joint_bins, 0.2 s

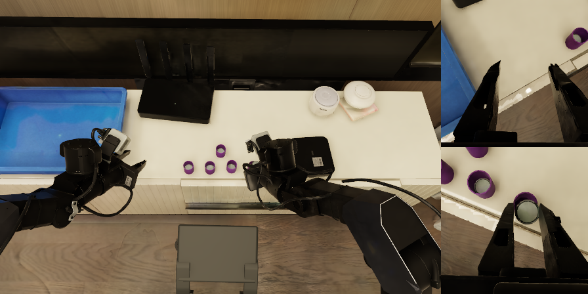R joints 31 111 -82 -6 -15 -4, 489 -97 65, 61 25 -76, 39 -92 1, 20. L joints -20 95 -59 -22 -3 17, 474 201 117, 68 -36 -64, -47 -88 0, 41. Camera 150 1 854, 44 0 -90, 3 -100 2

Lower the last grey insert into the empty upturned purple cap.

128 129 129 126 128 128 33 128 128 128 128 128 128 107
